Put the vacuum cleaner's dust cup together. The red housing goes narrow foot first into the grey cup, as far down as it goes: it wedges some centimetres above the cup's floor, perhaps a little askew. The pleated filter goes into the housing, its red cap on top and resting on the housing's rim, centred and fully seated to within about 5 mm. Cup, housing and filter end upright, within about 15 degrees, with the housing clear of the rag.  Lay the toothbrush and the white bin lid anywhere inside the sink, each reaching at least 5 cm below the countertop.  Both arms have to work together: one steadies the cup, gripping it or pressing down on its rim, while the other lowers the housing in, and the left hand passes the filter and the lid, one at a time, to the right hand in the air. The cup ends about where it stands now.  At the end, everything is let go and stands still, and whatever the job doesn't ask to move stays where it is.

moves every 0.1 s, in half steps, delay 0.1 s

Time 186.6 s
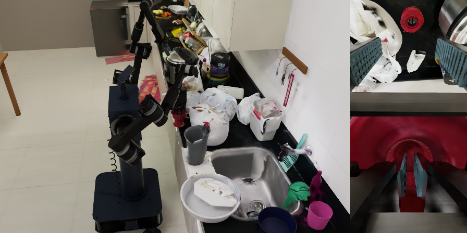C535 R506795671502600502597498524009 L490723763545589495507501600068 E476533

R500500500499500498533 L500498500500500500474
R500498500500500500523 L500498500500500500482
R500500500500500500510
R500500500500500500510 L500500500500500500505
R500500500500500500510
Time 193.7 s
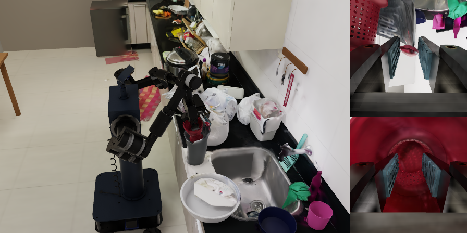C535 R526756578517598511472494596031 L543748586541526413590501543023 E476533

R507556504496490507510
R508552506494492510510
R506548507493494512510
R504544507494496514510
R504540505494498510510
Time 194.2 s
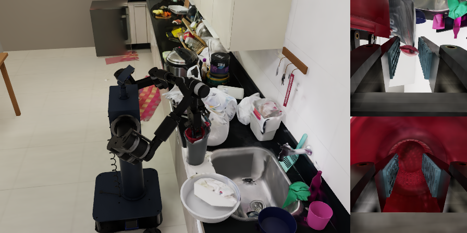C535 R528769580506600507466495594031 L543748586541526413590501543023 E476533

R503538503497500505510
R501534502499500502510
R501532502499500502510
R501526502501500502511
R500522500500500500510
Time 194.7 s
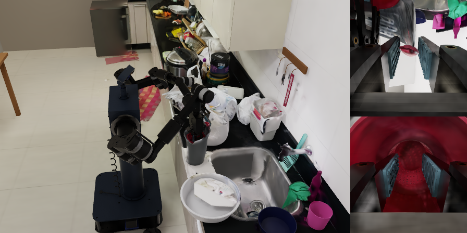C535 R528778580503600506466496594031 L543748586541526413590501543023 E476533

R500518500500500500510
R500514500500500500510
R500510500500500500510
R501510502500500500510
R500506500501500502510
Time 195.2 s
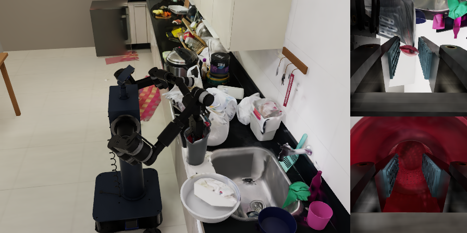C535 R528781581504600506465496594031 L543748586541526413590501543023 E476533

R500500500500500500511
R500500500500500500511
R500500500500500500510
R500500500500500500510
R500500500500500500511
R500500500500500500496 L500500500500500500520
L500500500500500500520
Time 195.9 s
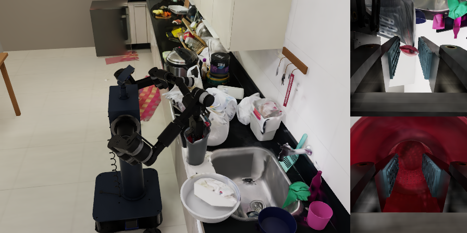C535 R528782581503600506465496594031 L543748586541526413590501543026 E476533

L500500500500500500516
hold
hold
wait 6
R500498500 L494494510
R500496500 L491490521
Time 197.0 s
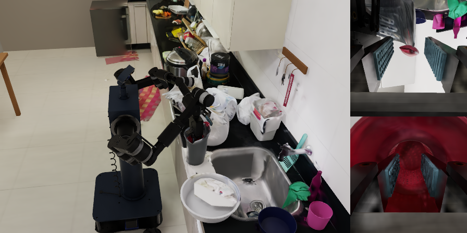C535 R528782581503600506465496594028 L541748586541526413590501543041 E476533

R499478498501500498500 L481480545
R499460496502500493500 L472470564
R498438494504502491500 L466468593503498503500
R496418493506504490500 L457472612506494507500
R492404492507508488500 L456482625511492509500
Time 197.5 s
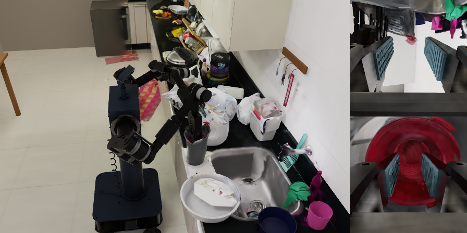C535 R528769579509599508467495594028 L533742605542529414590503544041 E476533

R490398493509514487500 L454492630513490511500
R478414517507516490500 L454496631513488511500
R469432538506518492500 L454500631515486510500
R456462571503518497500 L454502632513484511500
R445486599502516501500 L452504630513484511500
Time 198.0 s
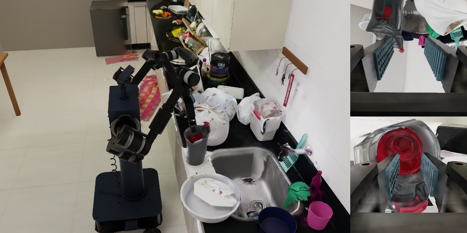C535 R521750586518598512484491598028 L519742640547546424584506555041 E476533

R445498607502514501500 L452506630512484511500
R450504608502514501500 L450508631511484509500
R458514608501514502500 L452510630510482507500
R462522608501516502500 L452510630509480508500
R471534610502516501500 L452510630509480508500
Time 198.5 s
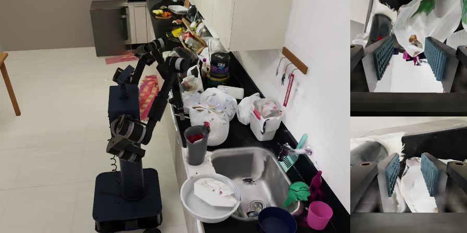C535 R508752616518598512500488599028 L505746675553558438573507568041 E476533

R477542610502516501500 L451512628507482509500
R479546610501518502500 L456514629507482509500
R481550609501518502500 L459516632507480509500
R491552607502516501500 L465520633506480507500
R497552605502514501500 L471522631506480507500
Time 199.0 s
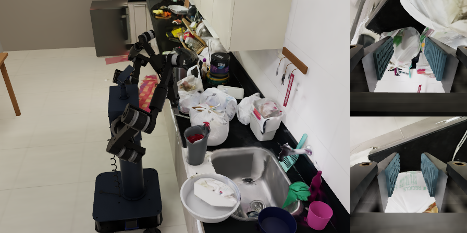C535 R504764645519598511518486597028 L493751710557567452559507580041 E476533

R510550595501512502500 L483526632506478507500
R521552590501512502500 L494532633506478507500
R536552581501510502500 L515538627506476507500
R544552575501506502500 L534542621506474507500
R555552570501506502500 L553546608506474507500
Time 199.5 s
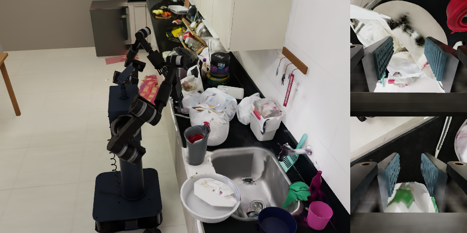C535 R511777669518598511529484595028 L494760745561573470539504592041 E476533

R560552566500506500500 L571550596506474507500
R550544552 L568544572505480505500
R539536543501502502500 L560536552505484503500
R527524530 L541524534504488501500
R516516518 L524516520502494501500
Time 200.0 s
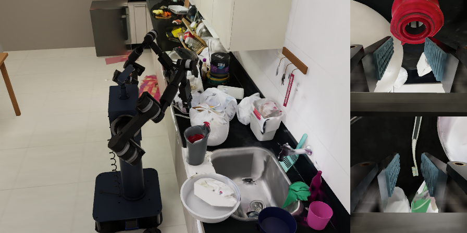C535 R524788682518598511532484593028 L510771764563577486522500598041 E476533

R507506509 L510508507
hold
hold
hold
R500510500 L500500500500500500536
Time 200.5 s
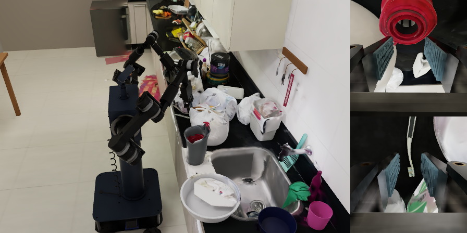C535 R525788683518598510532484593028 L512772765562577486521500598041 E476533

R502520501 L500500500500498500536
R505538503 L500498500500500500526
R507554504 L500500500500500500508
R507554504
R509550504
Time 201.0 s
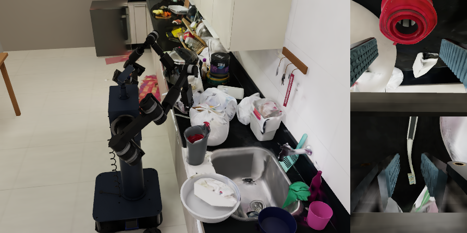C535 R526799684518598511532484594028 L512772765562577486521501598076 E476533

R507532502
R502516501
R502510501
R500506500
hold
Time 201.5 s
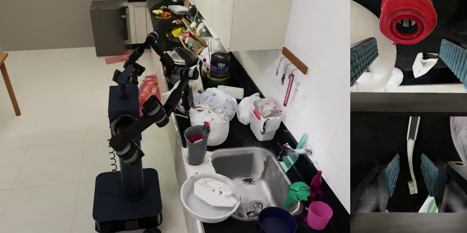C535 R527804684518598510532484594028 L512772765562577486521501598076 E476533

hold
hold
hold
R500500500500502500477
R500500500500502500477
R500500500500500500487
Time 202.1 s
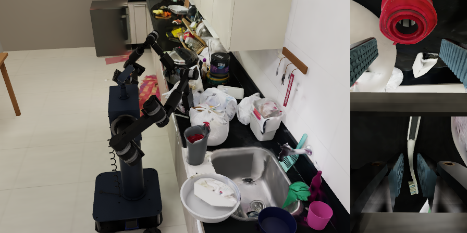C535 R527804684518598511532484593006 L512772765562577486521501598076 E476533

hold
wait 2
R495488497
R492474494
R483452490
R474434489
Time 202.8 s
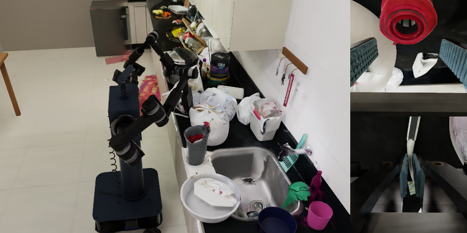C535 R525799683518598510532485593006 L512772765562577486521501598076 E476533

R481446491
R488466493
R493484498
R498494501
R500498500
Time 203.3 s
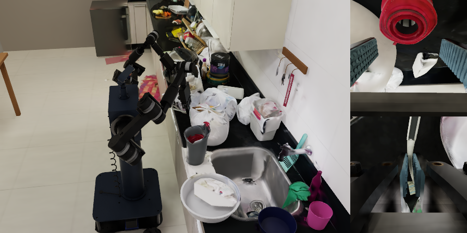C535 R522791682518598510533484593006 L512772765562577486521501598076 E476533

hold
hold
R497488497
R496478495
R501444496501492496500
R505416496504486491500
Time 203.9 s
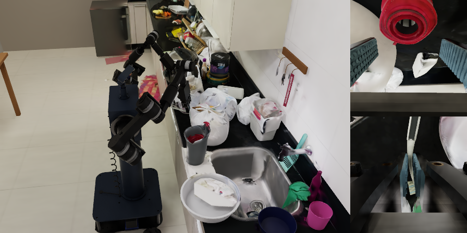C535 R522785681519598511529484594006 L512772765562577486521501598076 E476533

R516392491506480486500
R525374485508474483500
R535378461508480485500
R544388442507484488500
R554408418504490493500
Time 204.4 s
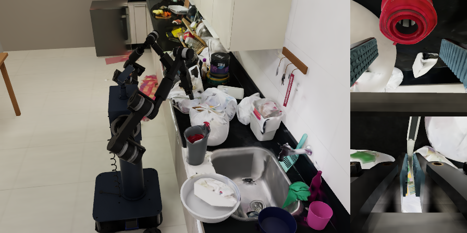C535 R529755673528594522506476597006 L512772765562577486520501598076 E476533

R560428402503496497500
R563448391
R563462385502500501500
R564474380
R566484380
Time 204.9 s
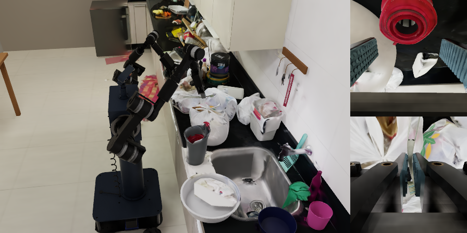C535 R546741644528593524503474597006 L512772765562577486520501598076 E476533

R570498380502504501500
R571508382502506501500
R573522384500506500500 L508508498
R575534390500508500500 L515516496
R576548395498508501500 L519526493
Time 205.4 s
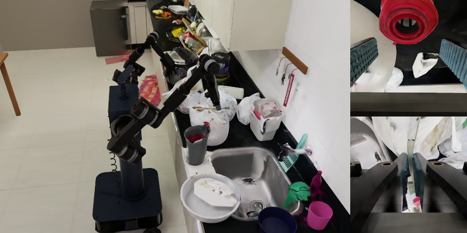C535 R565745613529593523507474596006 L513774764563577486521501598076 E476533

R576558400496508501500 L519532493
R573570407494508502500 L511526495
R573580411492508500500 L504520499
R569588414492506500500 L500514500
R563592420490504503500 L500508500
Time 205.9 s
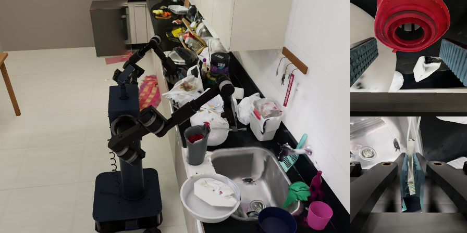C535 R585764588530594516513480597006 L516780763562577486521501598076 E476533

R547584439492504502500
R532576458494502502500
R515556479
R504536493
R499516498
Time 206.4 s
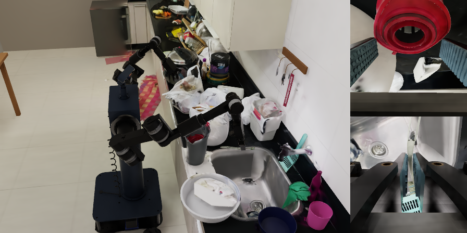C535 R592781578529595511514485598006 L516780763562577486521501598076 E476533

hold
hold
hold
R504510499 L500500500500500500469
R506522498 L500500500500500500469
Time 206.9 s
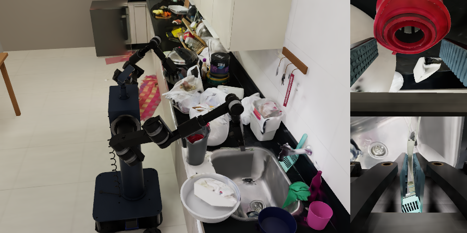C535 R593782578529595510514485598006 L516781763562577486521501598068 E476533

R511552495501504502500 L500500500500500500478
R517574493 L500502500500500500492
R522602490501504504500 L500500500500500500492
R525624487501506504500 L500500500500500500492
R527636486501506504500
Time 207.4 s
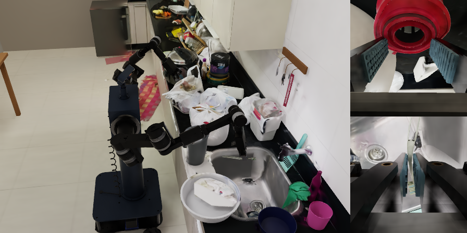C535 R598805576528595510518484597006 L516780763563577486521500598054 E476533

R529636486501504504500
R527640486500504506500
R528638488500506506500
R523622492501506504500
R519606495
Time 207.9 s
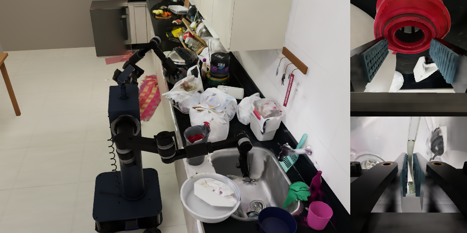C535 R606840573525596509524484596006 L516780763563577486521501598054 E476533

R512580497
R504558501
R502540501
R502530499
R502514499
